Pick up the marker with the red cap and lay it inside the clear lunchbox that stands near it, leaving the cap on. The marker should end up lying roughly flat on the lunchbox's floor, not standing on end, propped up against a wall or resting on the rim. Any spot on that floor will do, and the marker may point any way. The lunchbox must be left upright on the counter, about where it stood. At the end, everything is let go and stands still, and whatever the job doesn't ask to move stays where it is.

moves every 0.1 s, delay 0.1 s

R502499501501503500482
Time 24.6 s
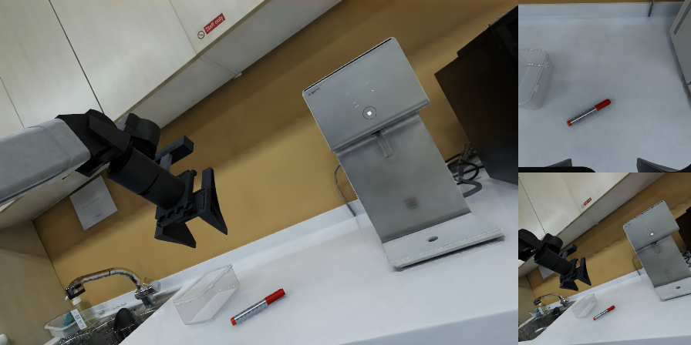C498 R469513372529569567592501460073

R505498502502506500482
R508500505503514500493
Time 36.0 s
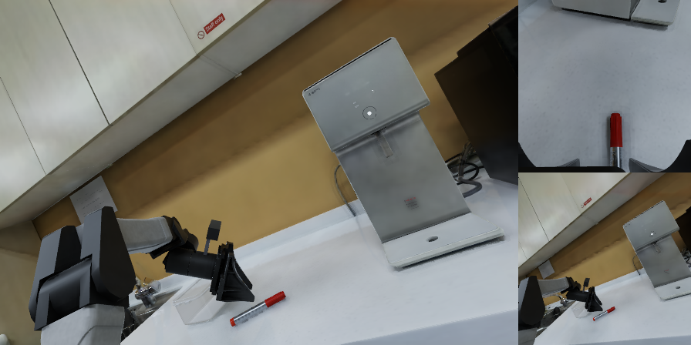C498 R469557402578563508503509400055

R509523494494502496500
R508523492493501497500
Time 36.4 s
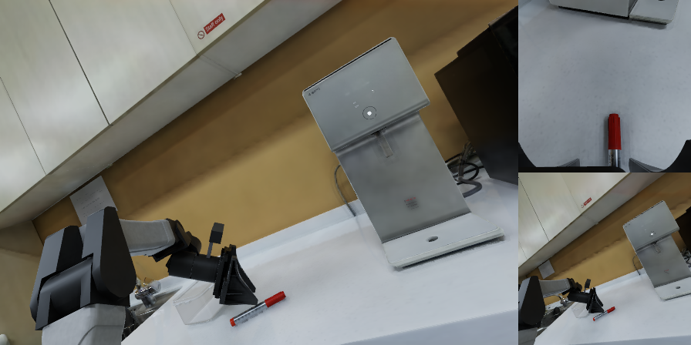C498 R470559401578562507503507400055

R507519494494501497500
R506517495494501497500
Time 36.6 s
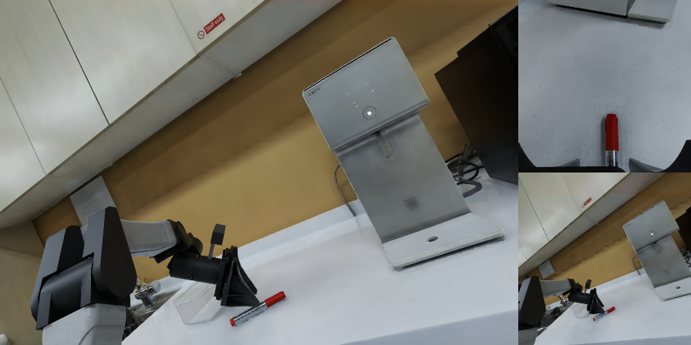C498 R470560401578562506502507400055

R506516495494501497500
R506516495494501497500
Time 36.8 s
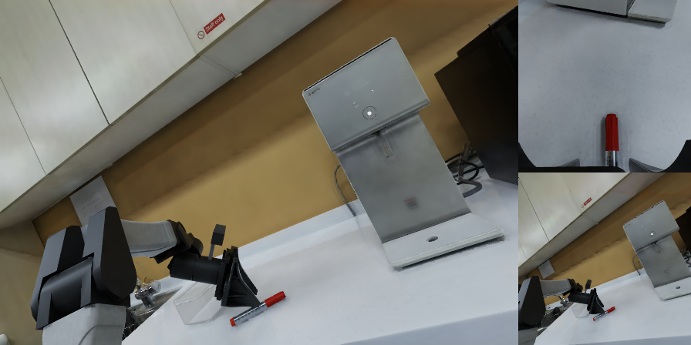C498 R470560401578562506502507400055

R506516495494501497500
R505514495495501497500
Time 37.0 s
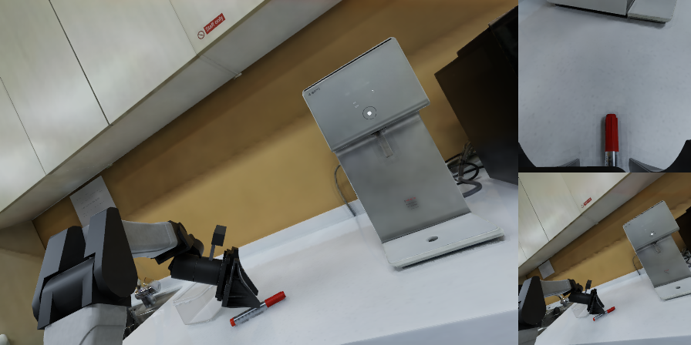C498 R471561401579562505502505400055

R504509495496500498500
R502503497
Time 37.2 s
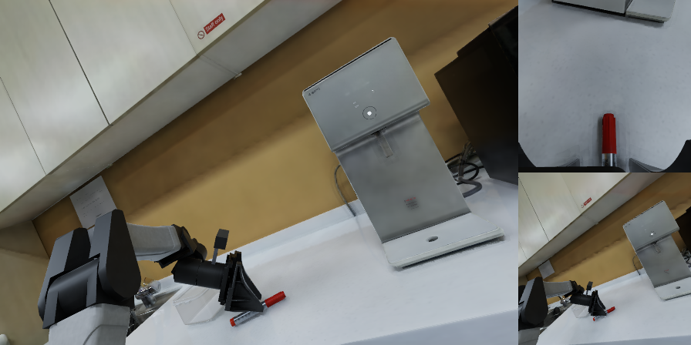C498 R471564399579561502502502400055

hold
R500498501
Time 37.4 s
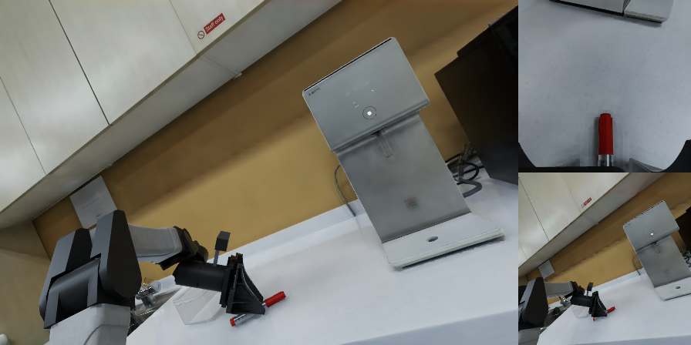C498 R472564399580560502501501400055

hold
hold
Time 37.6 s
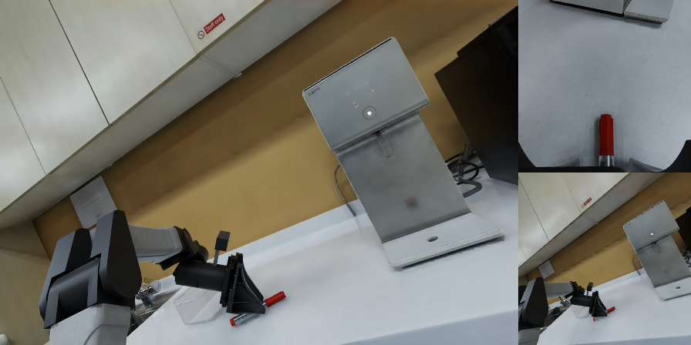C498 R472564399580560502501502400055

hold
R499501500
R499503500
R499503500500500500460
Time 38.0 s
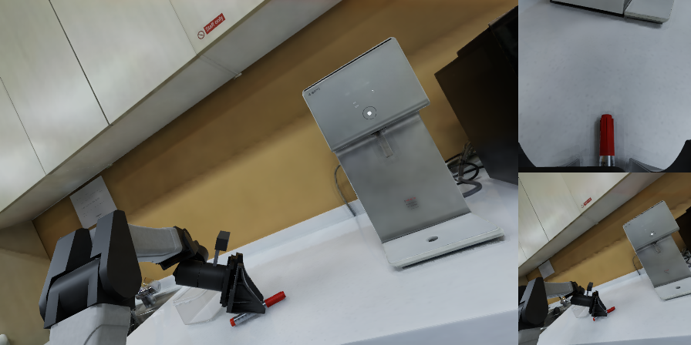C498 R472564400580560502501502400055

R499502500500500500460
R499500500500500500466
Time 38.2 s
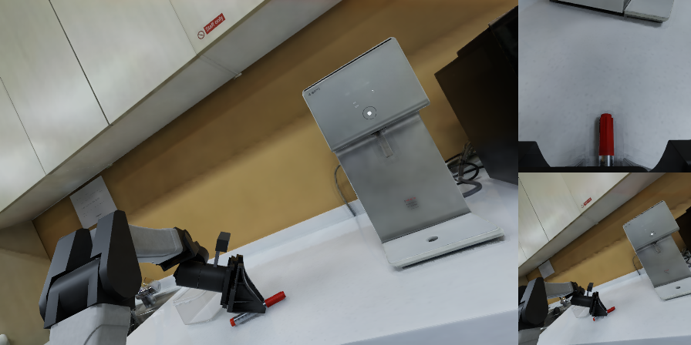C498 R472564399580560502501502400020

R499500500500500500488
R499500500500500500494
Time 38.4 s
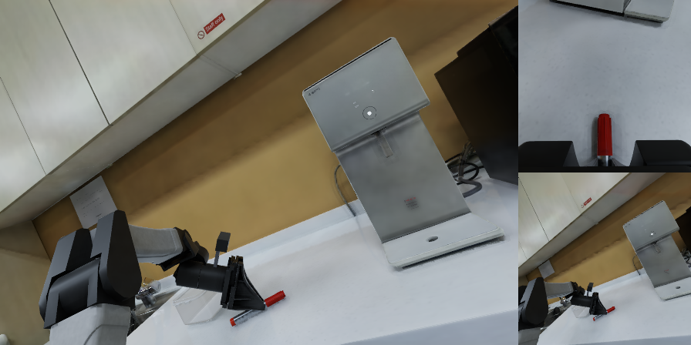C498 R472564399580560502501502400014

R499500500500500500495
R499500500500500500495
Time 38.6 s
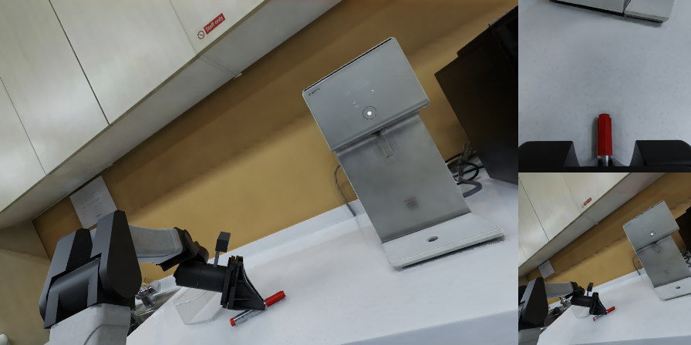C498 R472564399580560502501502400014

hold
hold
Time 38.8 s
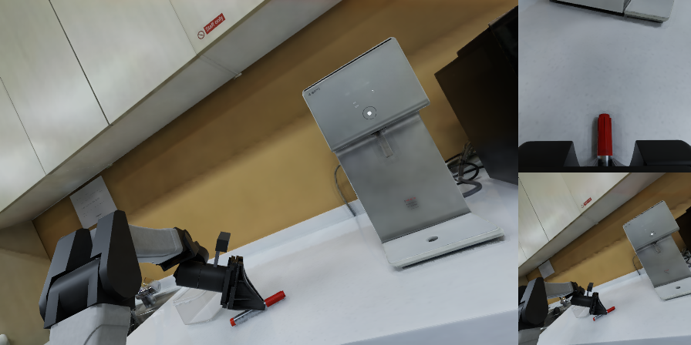C498 R472564399580560502501502400014

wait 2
R500497498
R499494497498499499490
R497488494496499499490
R497483492495498499490
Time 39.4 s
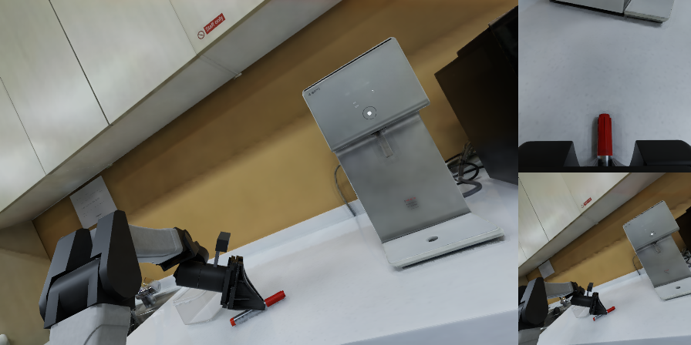C498 R472564399580560502501501400014

R493470495495495500490
R489459501496492500490
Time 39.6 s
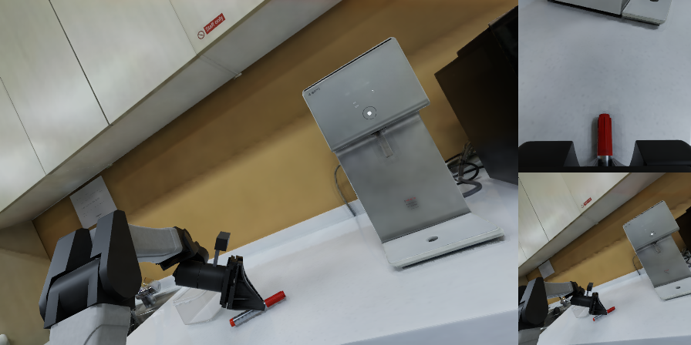C498 R472563398580560500502498400014

R477448513500486500490
R467443520502480500490
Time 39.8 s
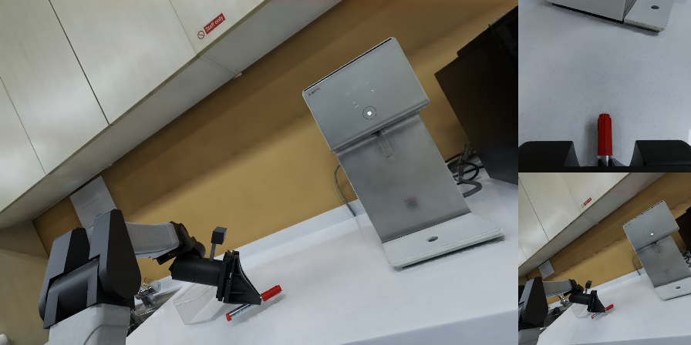C498 R470557400580559504506498400014

R460449522502476500490
R458452521503473501490
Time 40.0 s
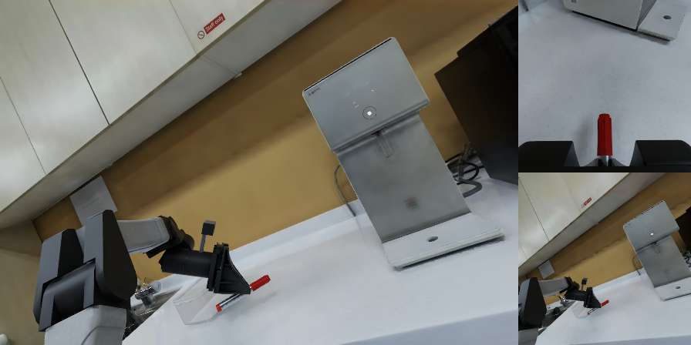C498 R464552404580559512517498401014

R460455520505473502490
R461454521507472503490
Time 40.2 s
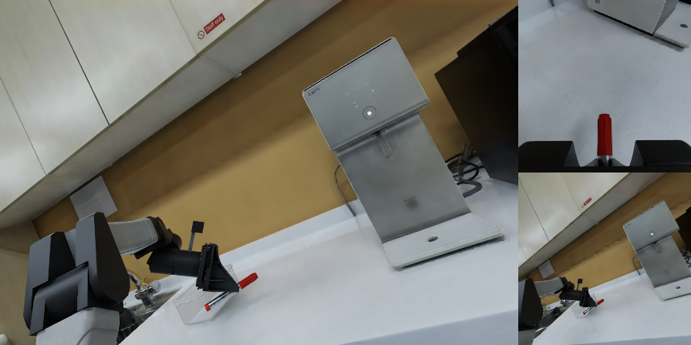C498 R458549407578559521529495404014

R463458520508472503490
R463466518506471503490
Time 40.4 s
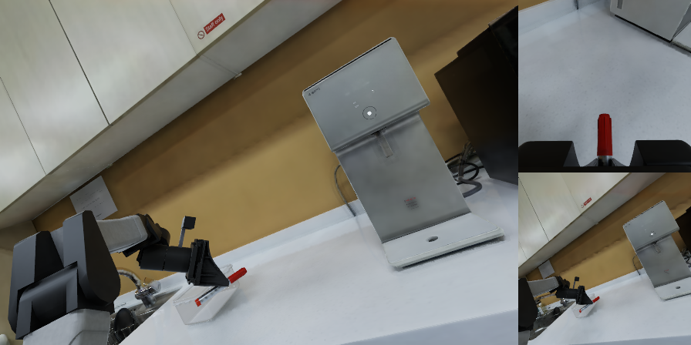C498 R454543410575558532541498409014

R464474517504470503490
R465476517504470503490
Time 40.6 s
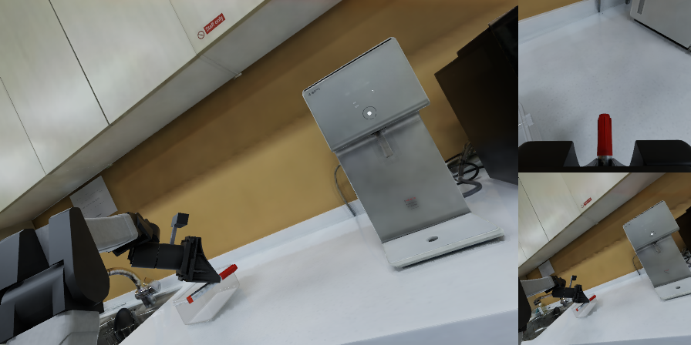C498 R449542412570559541552498414014

R473478513504477503490
R475475512505478503490
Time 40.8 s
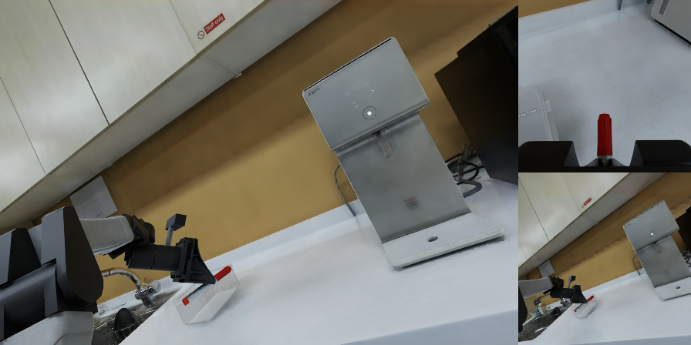C498 R446542414565560548561497421014

R476474510506479503490
R476475508505480503490
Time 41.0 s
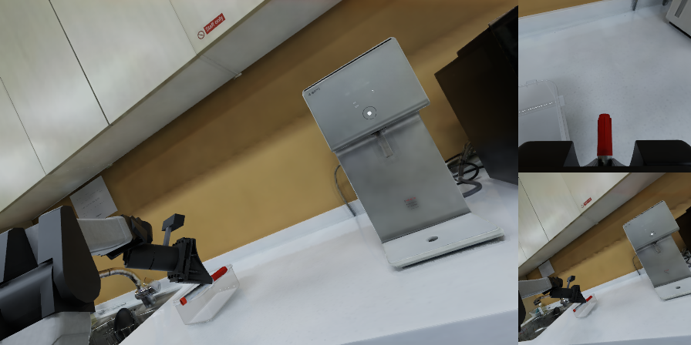C498 R444542415561560552567497426014

R479475506505483503490
R480475506506484503490
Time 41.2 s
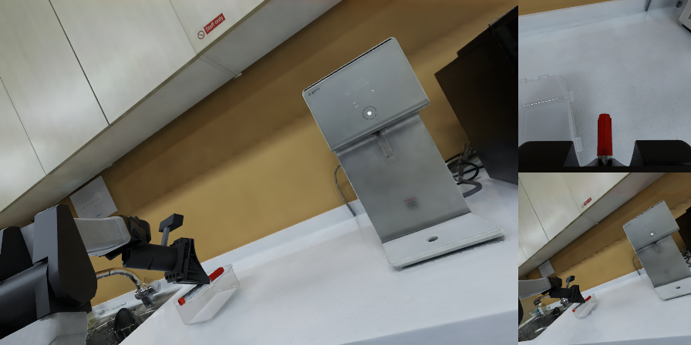C498 R442541417557560556572497430014

R482476504505485502490
R482476503505484502490
